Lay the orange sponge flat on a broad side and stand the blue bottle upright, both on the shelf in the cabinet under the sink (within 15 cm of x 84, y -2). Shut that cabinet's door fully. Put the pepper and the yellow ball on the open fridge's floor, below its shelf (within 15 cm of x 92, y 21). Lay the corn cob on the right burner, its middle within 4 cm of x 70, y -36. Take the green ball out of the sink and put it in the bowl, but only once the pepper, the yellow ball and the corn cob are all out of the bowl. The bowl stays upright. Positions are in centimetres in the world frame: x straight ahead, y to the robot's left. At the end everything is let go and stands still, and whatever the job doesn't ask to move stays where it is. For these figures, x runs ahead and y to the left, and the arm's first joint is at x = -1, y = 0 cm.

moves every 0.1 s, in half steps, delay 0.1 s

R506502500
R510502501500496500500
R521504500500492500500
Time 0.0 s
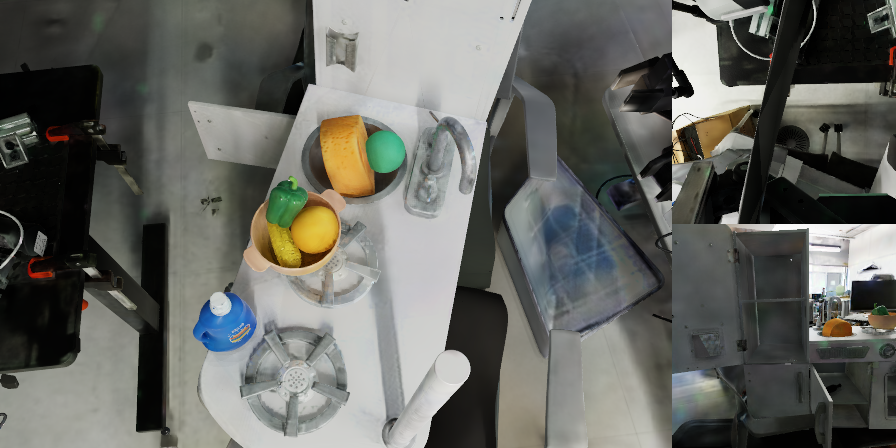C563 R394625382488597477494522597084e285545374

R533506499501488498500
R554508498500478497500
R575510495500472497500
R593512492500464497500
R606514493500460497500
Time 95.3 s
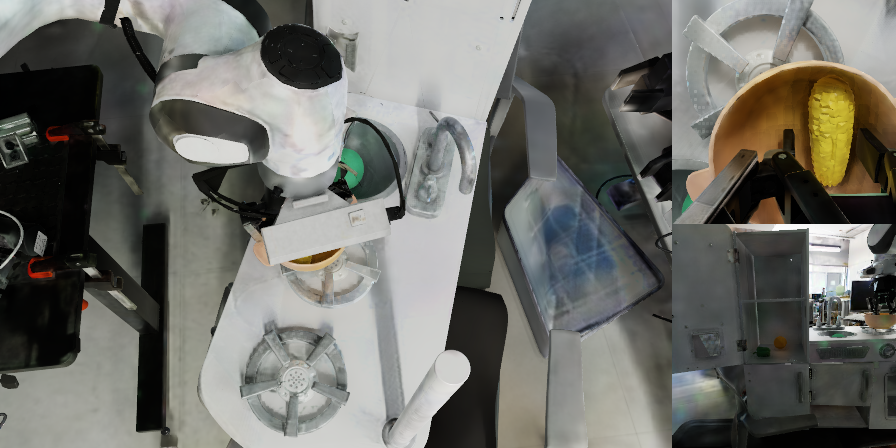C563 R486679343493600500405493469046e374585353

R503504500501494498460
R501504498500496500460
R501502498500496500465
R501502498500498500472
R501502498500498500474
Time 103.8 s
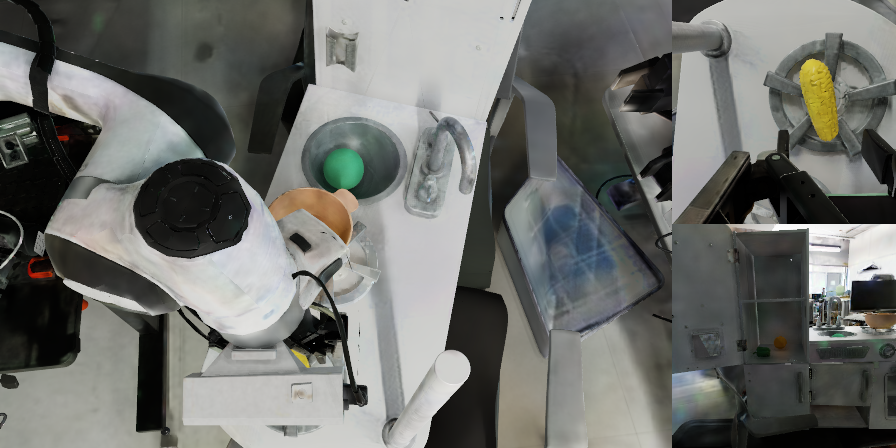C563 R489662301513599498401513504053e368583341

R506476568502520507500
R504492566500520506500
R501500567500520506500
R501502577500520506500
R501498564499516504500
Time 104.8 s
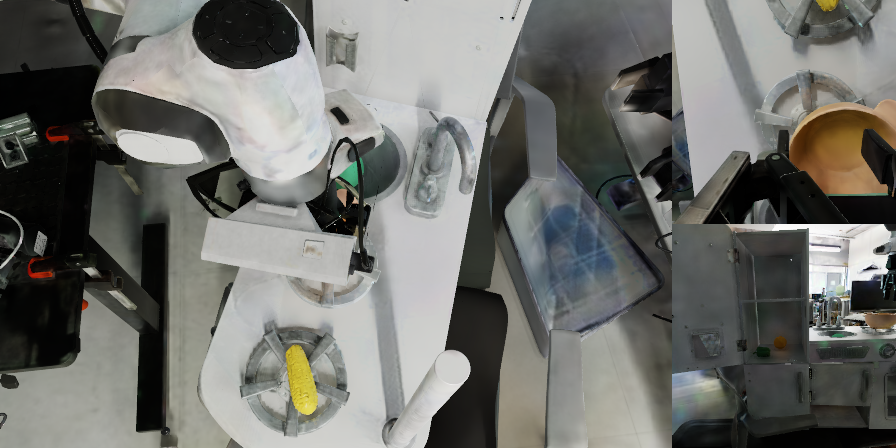C563 R495658332511599500404510524053e370578352

R510500563495518503500
R513500571494520500500
R509500557493516502500
R511502559493516502500
R512506560493518502500
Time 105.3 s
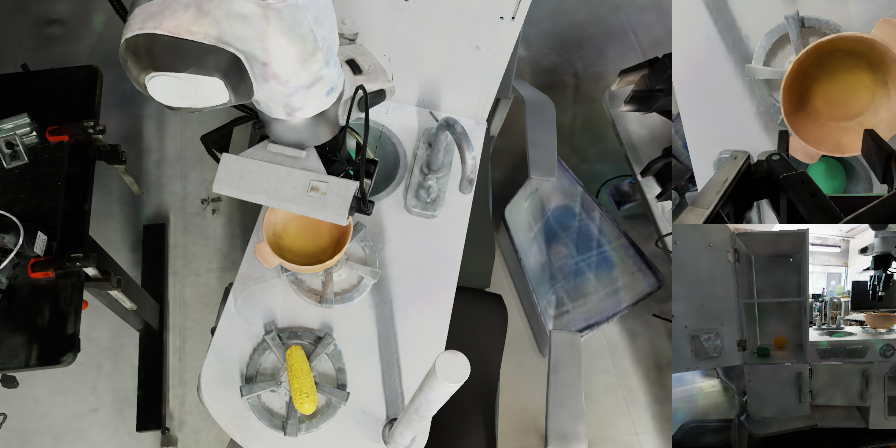C563 R497659347510599499406510533053e371578358

R514510567493520502500
R513510553493516502500
R513520556493518502506
R516530555493518502506
R518538562492520501505
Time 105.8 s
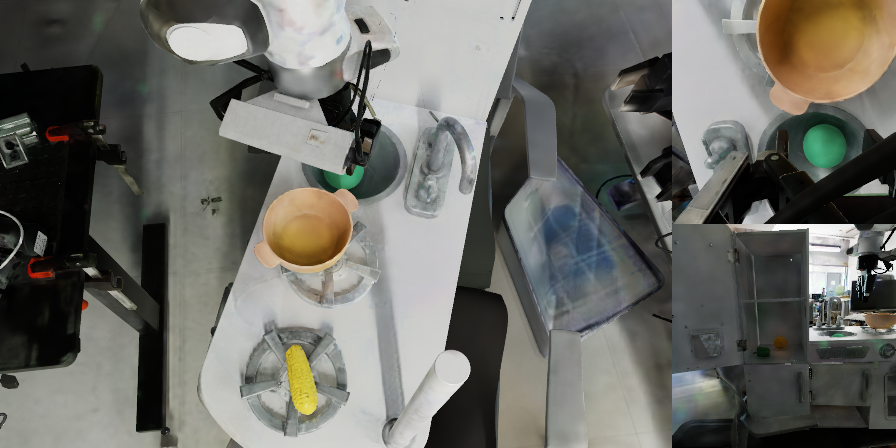C563 R498660362509600499410509542060e373578364

R520536548492516501500
R522542548491516498506
R522548545491518498506
R524552543491518498505
R521546534490514499500
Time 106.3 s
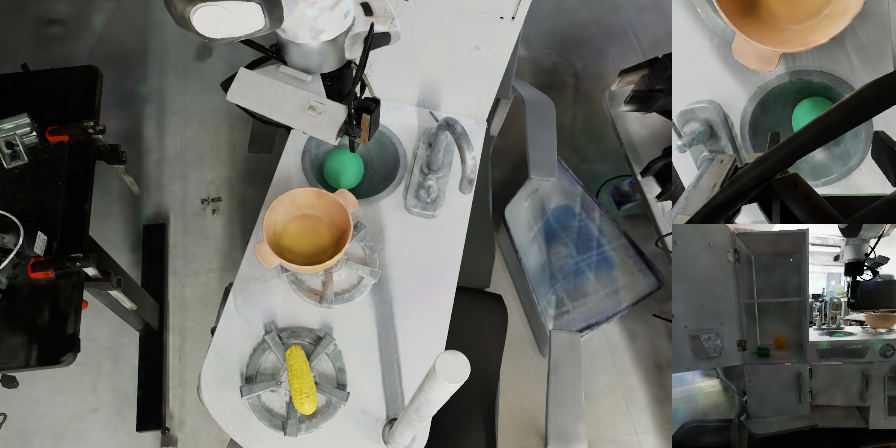C563 R499666375508600499414507550066e375581368

R521542528491512498505
R523536519491512498505
R522530514491512498500
R523528509491510498500
R525524508491508498500
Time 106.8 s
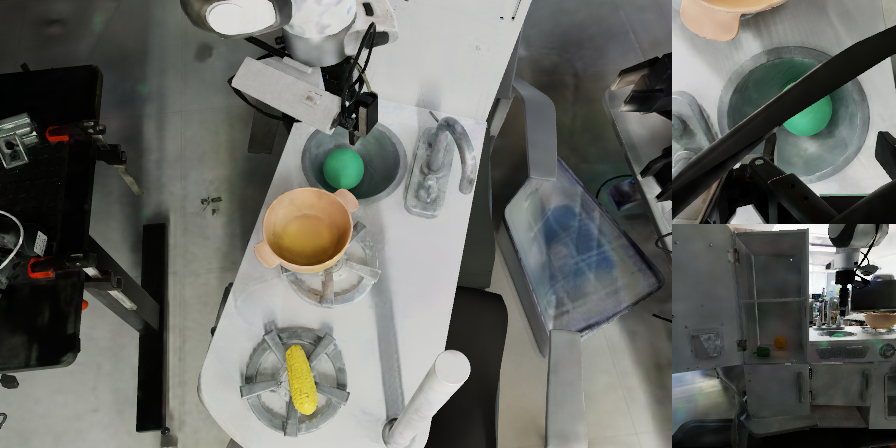C563 R499673382507600499417506555070e376583371

R524518502490506497500
R526516501490506497500
R527516499490506497500
R526516501490506497500
R526518501491504495500
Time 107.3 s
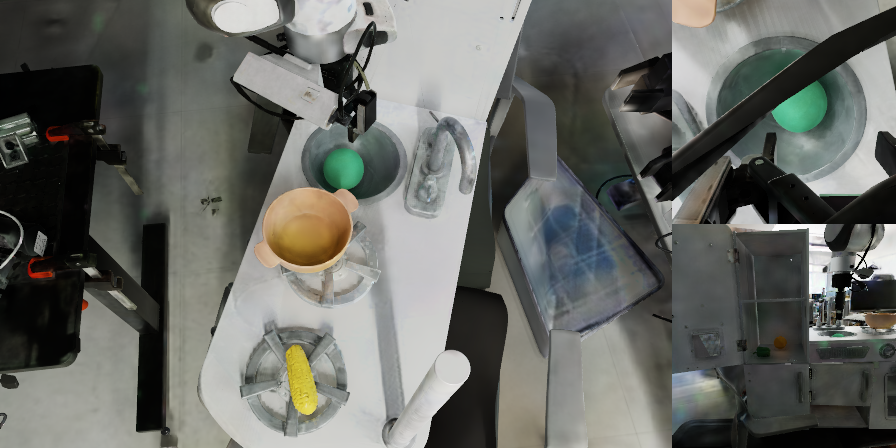C563 R499675385507600498418506557070e377584373

R527514496493504496500
R525512492491504498500
R523508488491502498500
R523506488491502498500
R523506488491502498500
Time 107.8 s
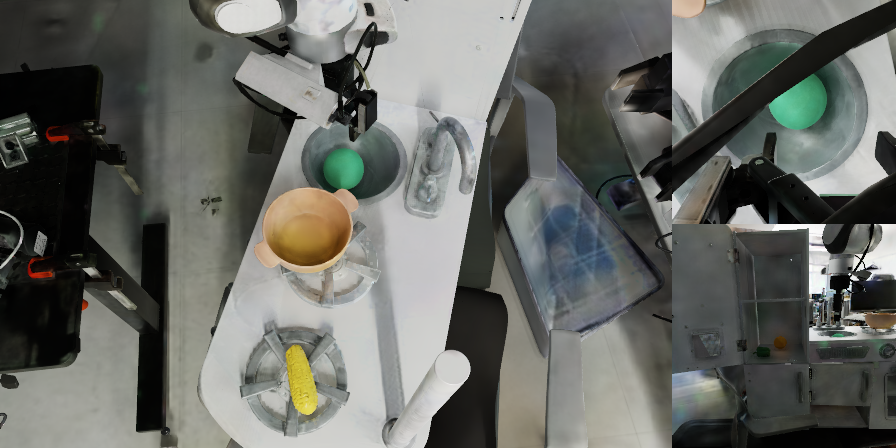C563 R499676386507600498419507558070e378586374

R522506487491502498500
R519504490491502498500
R516498493
R514490496
R507486498
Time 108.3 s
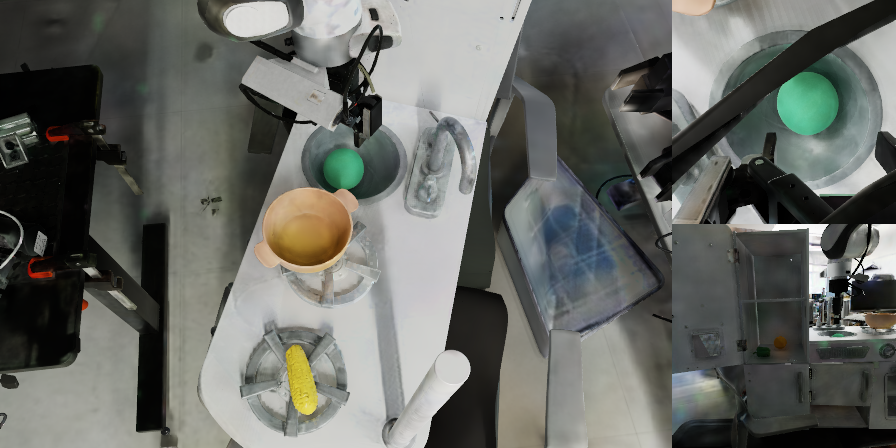C563 R502678385508599494419510558070e379588374

R500486497
R497492497
R496498499
R494500500
R494502500
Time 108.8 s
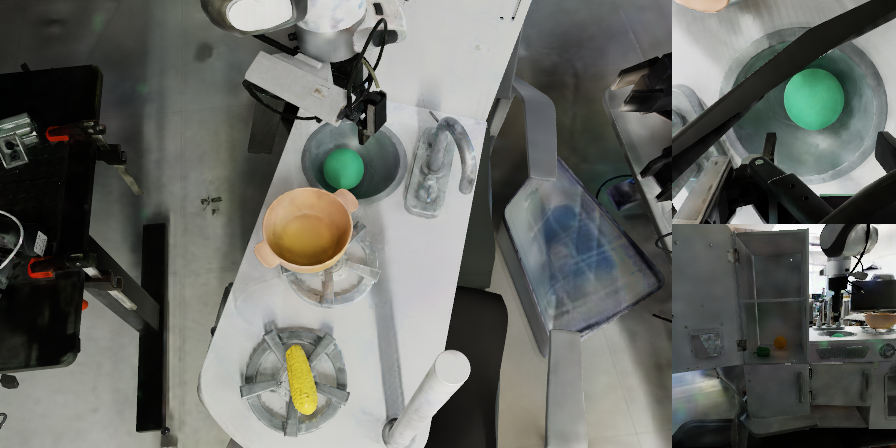C563 R503677384508599494420510559070e379589375

R494502500
R494500500
R494500500
R494502500
R494502500
R496500502
R497500500
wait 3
R501522498
R504550495
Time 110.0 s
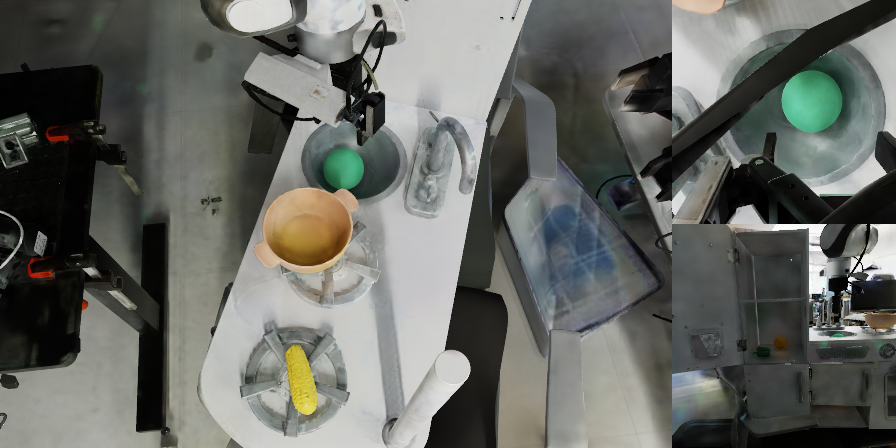C563 R502677385508600494420510559070e380590375

R508572494
R515582492
R521580491
R522560492
R524548494501500493500
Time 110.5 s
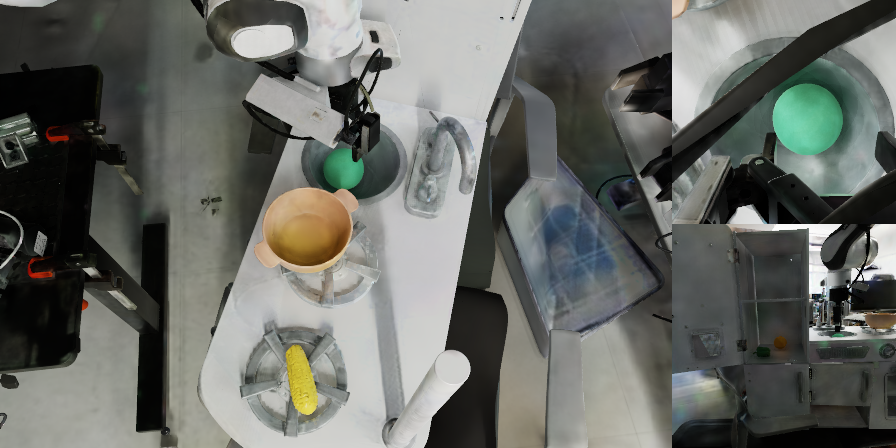C563 R501689384505600494419508559070e381592374

R524538497501500493500
R524534497501500493500
R522532495
R522532495
R522528495
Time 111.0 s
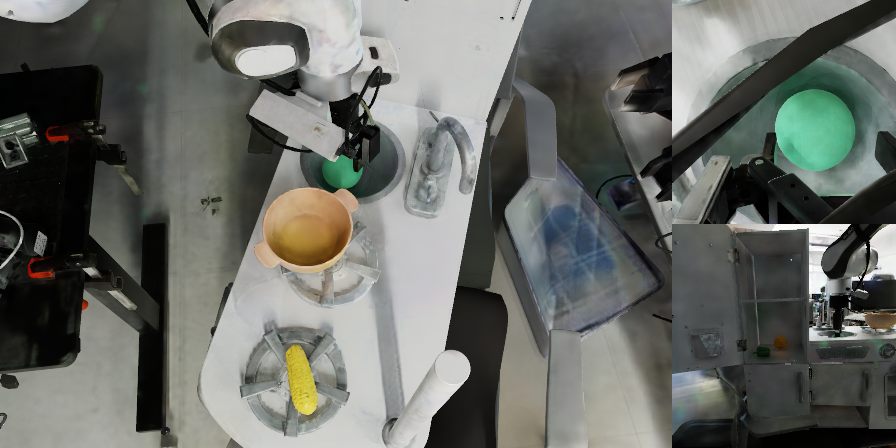C563 R501693383506600494419509559070e382595374

R521530497
R520532498
R520530498
R520526498
R518520500
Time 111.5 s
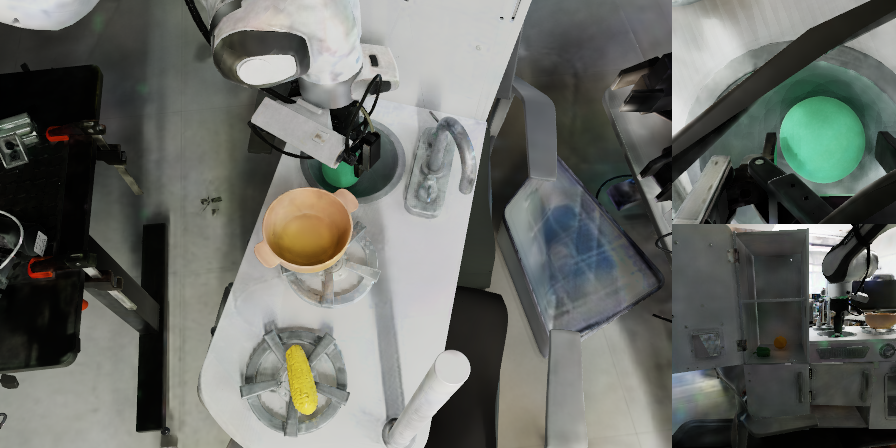C563 R502696383507600494420509559070e383596374

R518518500500500497460
R518516500500500497460
R518514500500500497460
R520510501500500497460
R517506501501500496460
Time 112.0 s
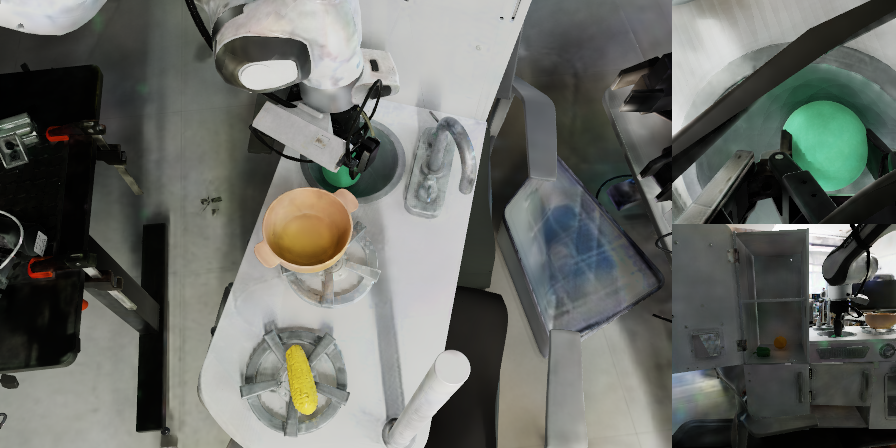C563 R503698383507600494420509559045e383598374

R513504503500500497460
R507502504501500498460
R502500504500500500460
hold
hold
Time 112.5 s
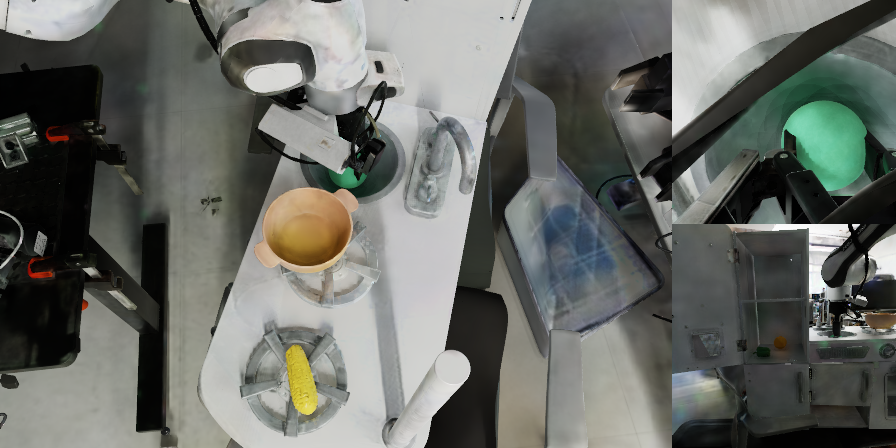C563 R505699383509599494420510559045e384600374

R496498502
R496500502
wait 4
R496500499
R496500499
R496500499
R496500499
R496500499
R496500499
hold
hold
hold
R496484499
R496468499
R493436499
R492406501
R489366501
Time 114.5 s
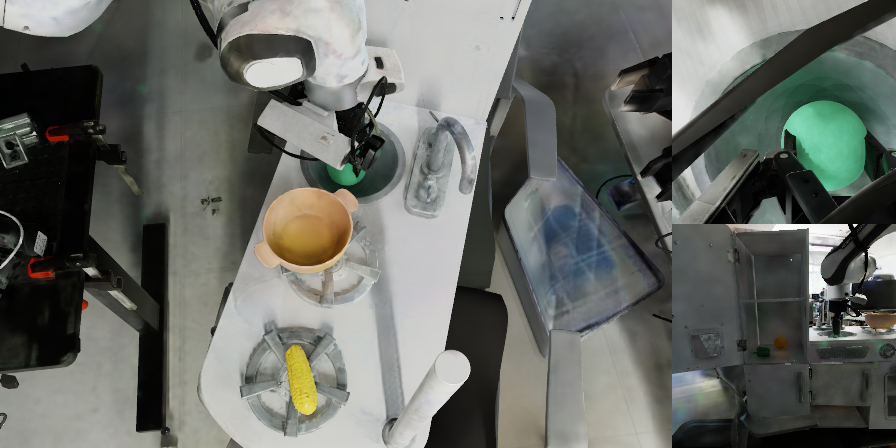C563 R504696383508600494420510559044e383598374

R484342500
R481328492501498498490
R480326483503496500490
R477350447504488501490
R476374414506482502490
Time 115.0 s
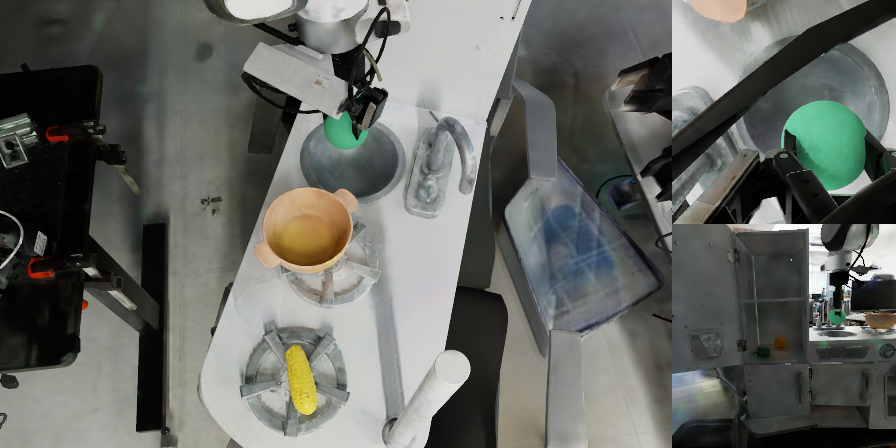C563 R503669382508599493420511559044e379588373

R474420397506478502490
R470458396506480502490
R465484408509480502490
R468496442509484502490
R467496446510484501490
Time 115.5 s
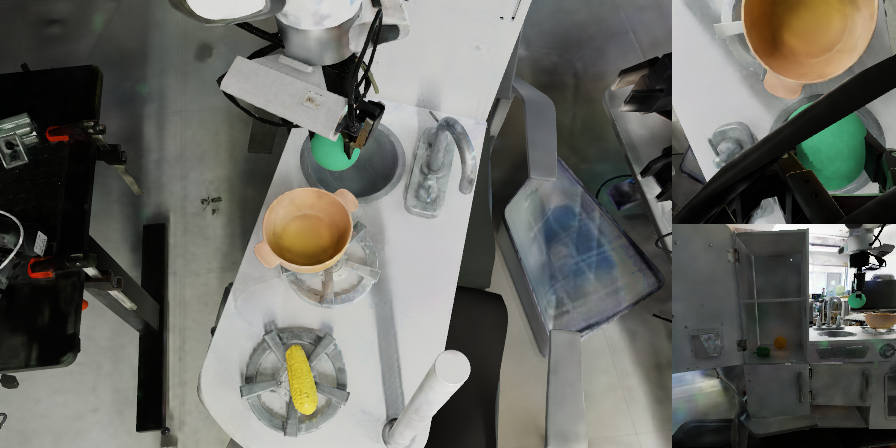C563 R499656362506600493415509552044e374580366

R467494443508484499490
R464492431507482498490
R470492443508484496490
R474514450510486495490
R478534458508486494490
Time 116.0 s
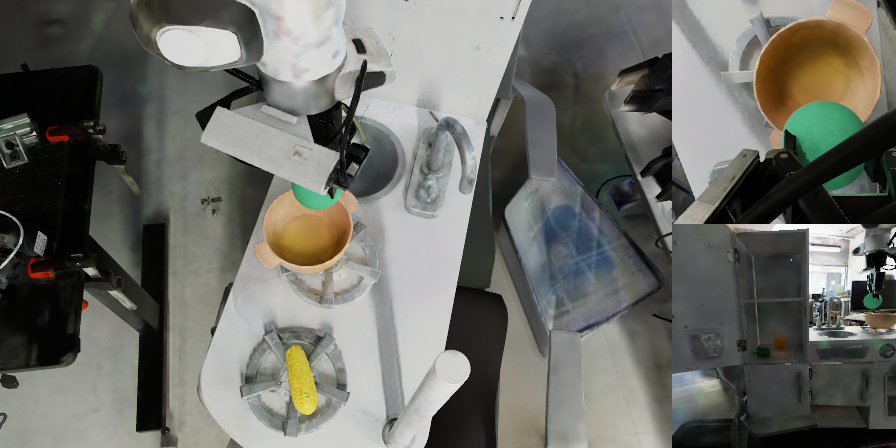C563 R493658348503600494411506546044e371577360

R483550462508486494490
R487540476508490494490
R493538489506492492490
R500534500508494491490
R505532507508494491490
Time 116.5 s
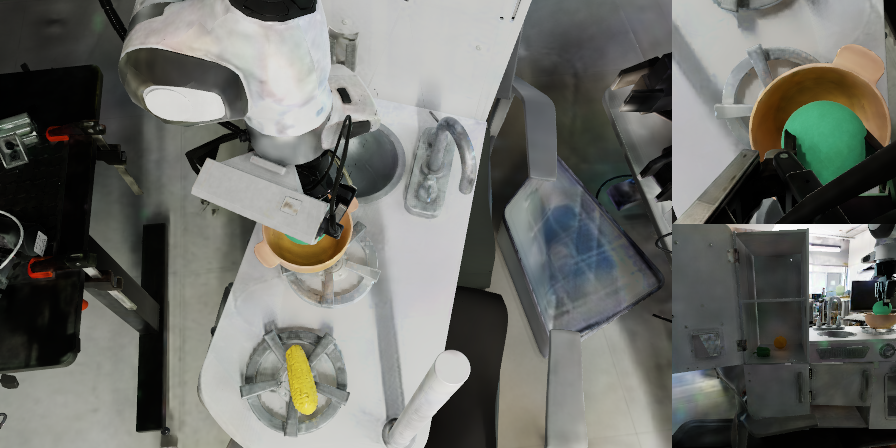C563 R489667342502600495410504543044e370577357

R506530508506494492490
R509526505506496492490
R510518503505496491490
R512518502505496491490
R513516500505496491490
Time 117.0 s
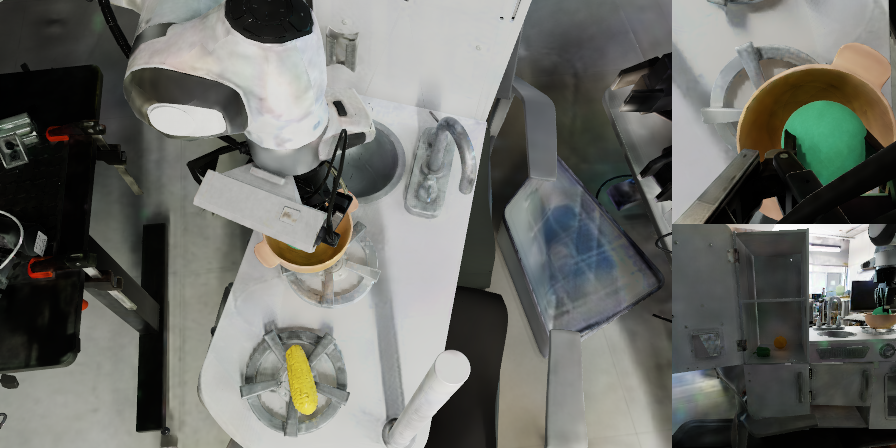C563 R489672343502600495409504542044e371577357

R513518500505496491490
R514518499505496491490
R513516498505496491490
R513510498505496491490
R513504498505496491490
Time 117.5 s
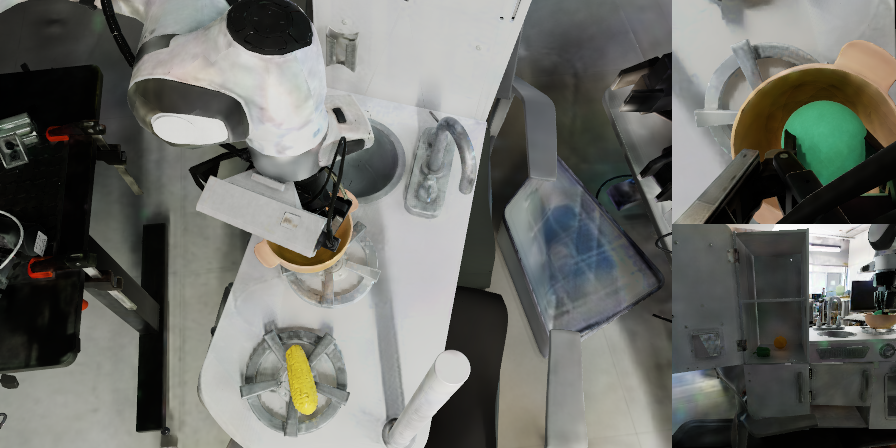C563 R488675343502600496409504542044e371578357

R513500498505496491525
R513498498505496491525
R508498499504498493525
R503498500504498495519
R499496502501500498511
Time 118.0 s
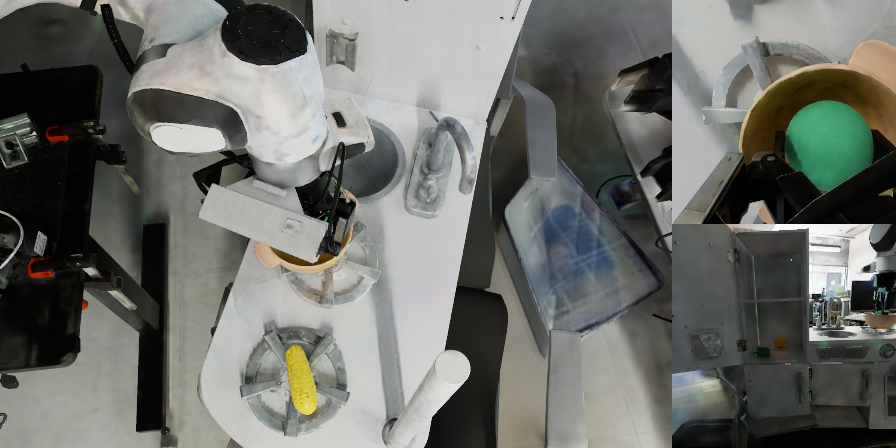C563 R490676342506600497409507541067e371578356

R496496502
R496494502
R496494502
R497496500
hold
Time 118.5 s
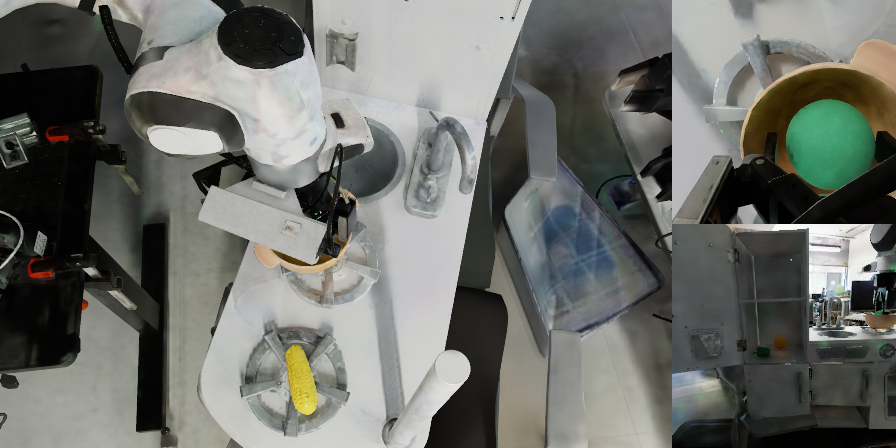C563 R490675343507600498409507541070e371578356

hold
hold
hold
hold
hold
hold
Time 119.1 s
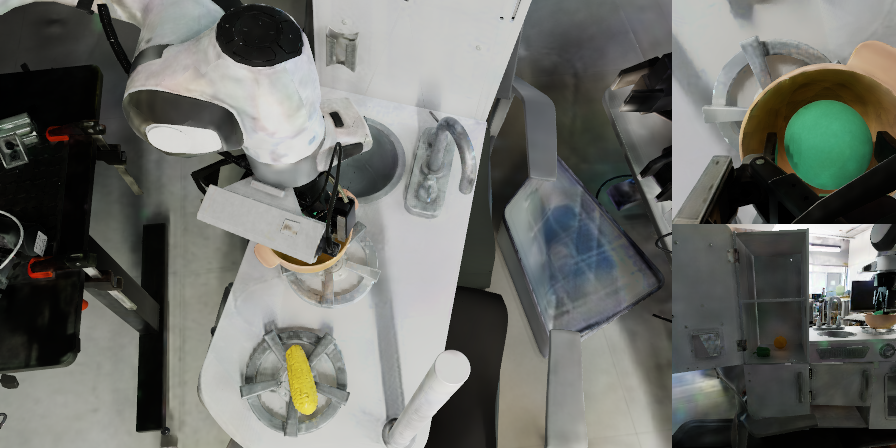C563 R490675342506600498409507541070e370577356

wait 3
R500486500
R500474500
R500444500
R497420500
R480396499
R466380500
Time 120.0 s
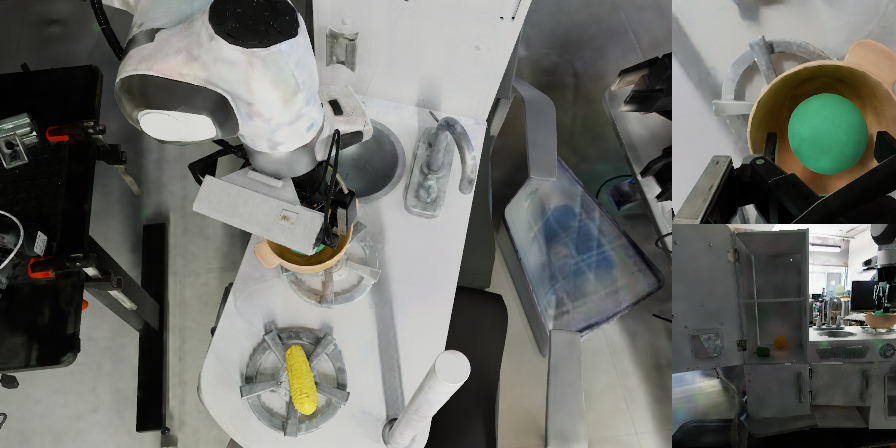C563 R490667342508600497409508541070e367573357

R436382498
R409390496
R395414495
R390432494502496504500
R406454497502496504500
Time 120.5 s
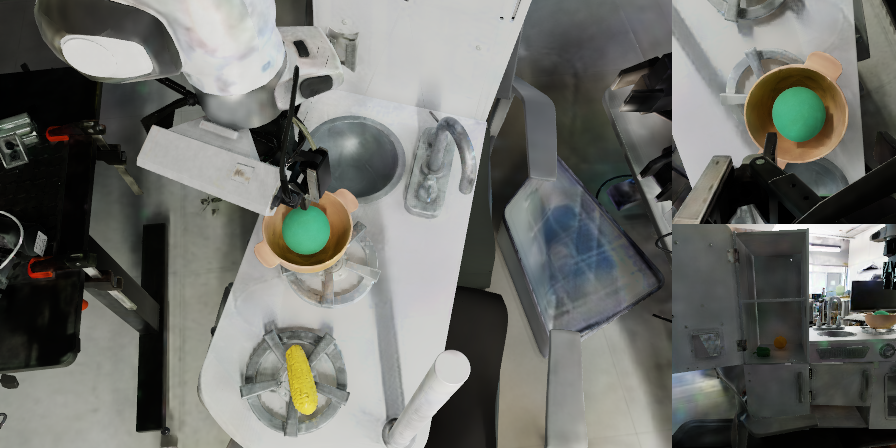C563 R480646341508600497410509543070e358563359

R423470501502496504500
R448486503502494504500
R468496504502494504500
R481502504503494503500
R489504504
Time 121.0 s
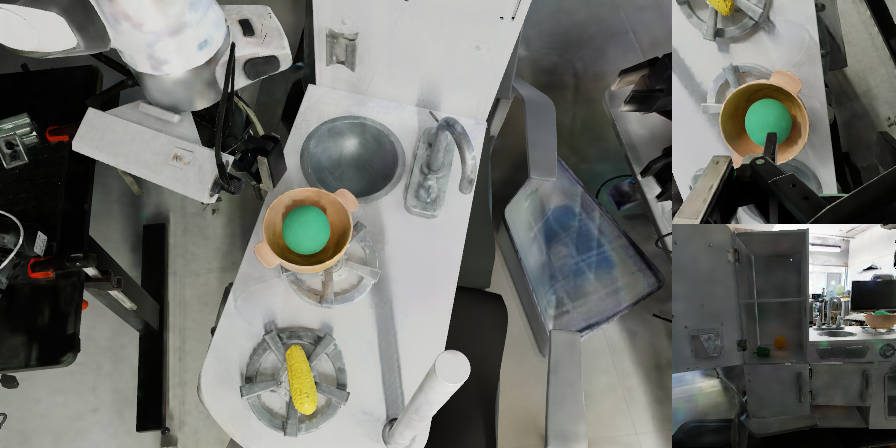C563 R471642341507600497410508542070e349556360

R493502502
R496500502
R496498502
hold
hold
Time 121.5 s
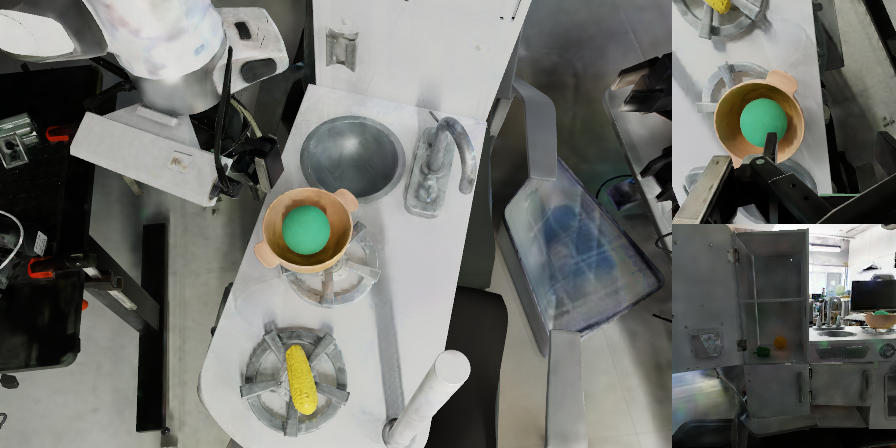C563 R471643341507600498409507541070e349556360

hold
hold
hold
hold
hold
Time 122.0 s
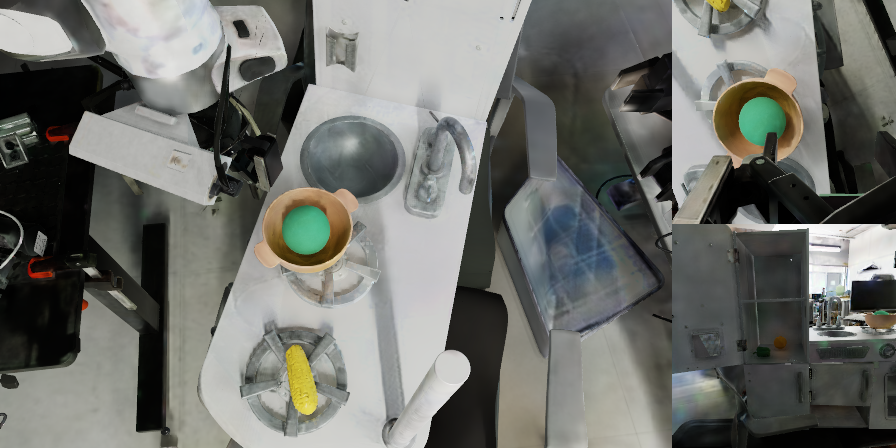C563 R470642341507600498409507540070e348556359

hold
hold
hold
hold
hold
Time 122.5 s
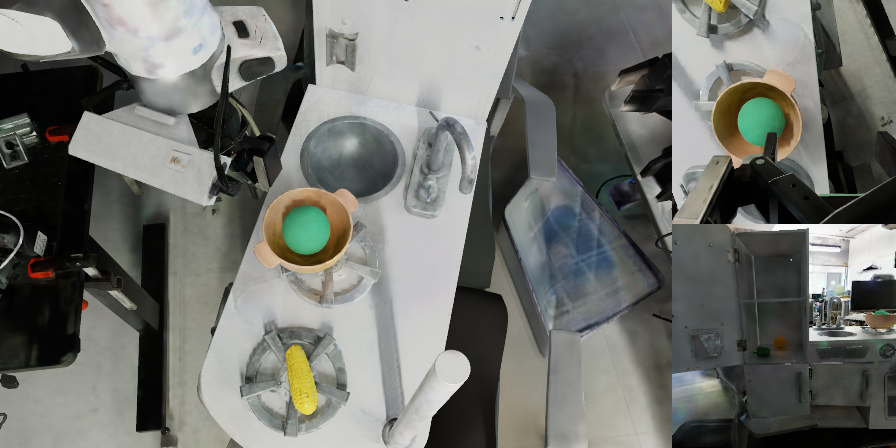C563 R470642341506600498409507540070e348556359

hold
hold
hold
hold
hold
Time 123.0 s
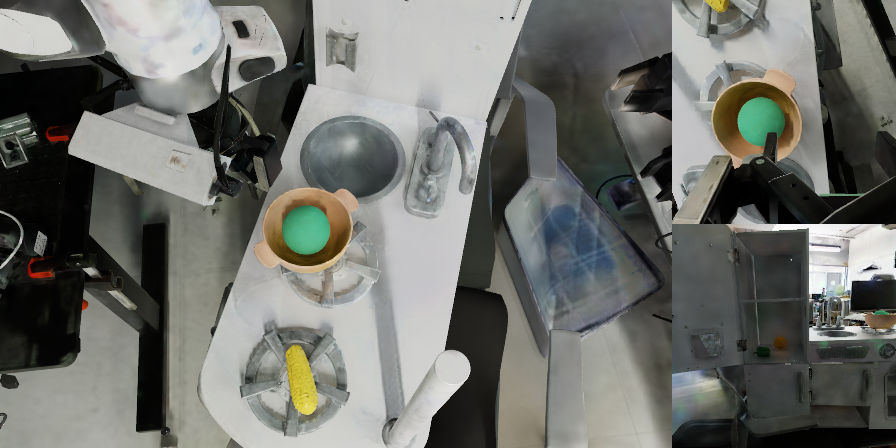C563 R470642341506600498409507540070e348556359

done
